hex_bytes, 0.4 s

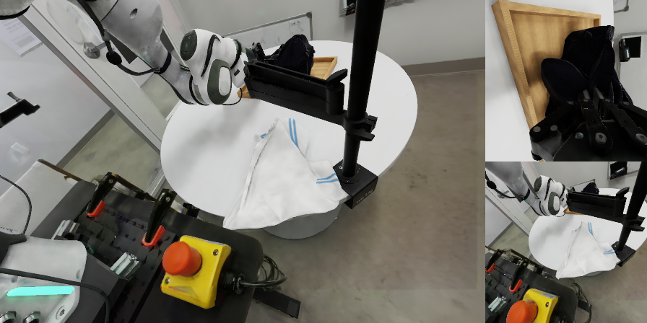R -34 365 715, 46 65 60, 42 -76 50, 9. Camera 451, -25 74 62, 95 32 0

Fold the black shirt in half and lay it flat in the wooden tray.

7F37A37AE8357FD810FF4
